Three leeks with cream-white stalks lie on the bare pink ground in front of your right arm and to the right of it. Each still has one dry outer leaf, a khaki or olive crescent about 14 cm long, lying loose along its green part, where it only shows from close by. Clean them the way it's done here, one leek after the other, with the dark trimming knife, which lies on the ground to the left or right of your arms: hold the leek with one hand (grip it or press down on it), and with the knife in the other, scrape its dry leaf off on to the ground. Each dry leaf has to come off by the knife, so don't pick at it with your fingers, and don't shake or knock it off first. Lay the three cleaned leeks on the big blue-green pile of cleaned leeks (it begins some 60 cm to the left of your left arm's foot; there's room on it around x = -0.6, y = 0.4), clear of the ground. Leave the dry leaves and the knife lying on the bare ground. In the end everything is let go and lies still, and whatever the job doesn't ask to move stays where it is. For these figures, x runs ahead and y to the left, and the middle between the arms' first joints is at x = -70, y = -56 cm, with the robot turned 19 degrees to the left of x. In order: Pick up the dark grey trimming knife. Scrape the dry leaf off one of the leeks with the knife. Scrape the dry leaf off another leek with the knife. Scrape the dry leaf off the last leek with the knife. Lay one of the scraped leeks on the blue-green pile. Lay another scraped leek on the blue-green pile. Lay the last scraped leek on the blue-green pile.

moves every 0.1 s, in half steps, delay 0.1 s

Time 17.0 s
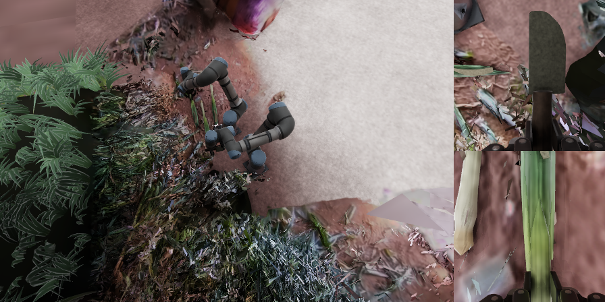C568 R408995588509594466403500476023 L463918426492599513521514403022

R496506500 L375592696520502508490
R497506501 L375594696520502508490
L375598696520504508490
L378600695522504509490
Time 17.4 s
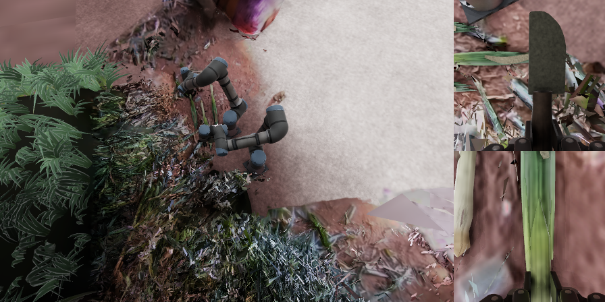C568 R408996588508594466402501478023 L448929449489597521520523405022

L380602696522504509490
L383606694522502509490
L388608692521502506490
L392608687521502506490
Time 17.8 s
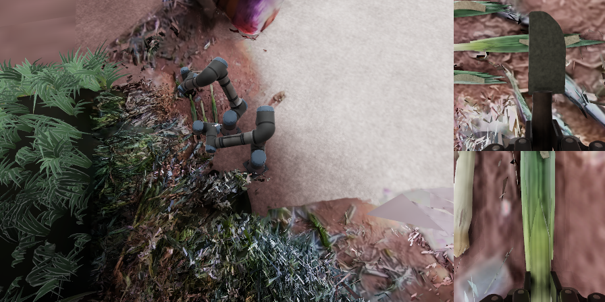C568 R408996588508594466402501479023 L433941472486594530517532407022

L398610683520502504490
L403610681518502503490
L408614679518502503490
L411616678518502503490
